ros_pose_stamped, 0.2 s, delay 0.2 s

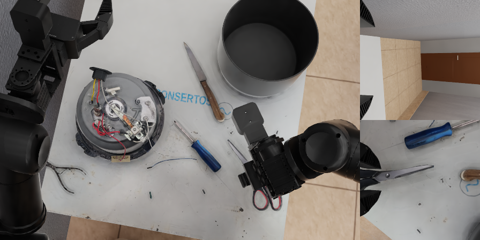R 313 -153 53, 0 0 -100, 53 -85 0, 34. L 581 231 290, 95 -14 -26, -15 -99 0, 94. Camera 206 -1 1023, 21 3 -98, 15 -99 0
right_pose: {position: {x: 0.3130, y: -0.1535, z: 0.0533}, orientation: {x: -0.961, y: -0.276, z: -0.001, w: 0.001}}
right_gripper: {position: 0.0336}
left_pose: {position: {x: 0.5809, y: 0.2307, z: 0.2900}, orientation: {x: 0.792, y: -0.060, z: 0.606, w: 0.043}}
left_gripper: {position: 0.0944}

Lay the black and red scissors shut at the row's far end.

right_pose: {position: {x: 0.2849, y: -0.1698, z: 0.0505}, orientation: {x: -0.992, y: -0.128, z: 0.003, w: 0.002}}
right_gripper: {position: 0.0000}
